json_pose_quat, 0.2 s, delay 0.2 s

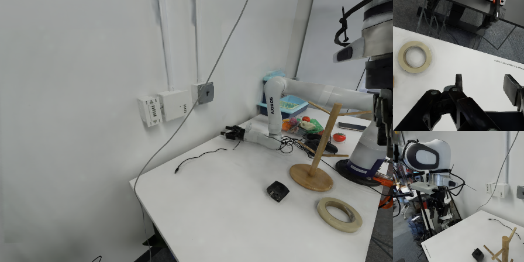R 421 17 365, -29 4 -96, -27 95 13, 55. Camera 452 456 553, 70 -54 -48, -63 -78 -5
{"arm": {"position": [0.421, 0.017, 0.365], "rotation": [0.143, 0.144, -0.978, -0.043], "gripper": 0.055}}

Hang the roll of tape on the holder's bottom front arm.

{"arm": {"position": [0.417, -0.009, 0.295], "rotation": [0.193, 0.240, -0.951, 0.027], "gripper": 0.056}}
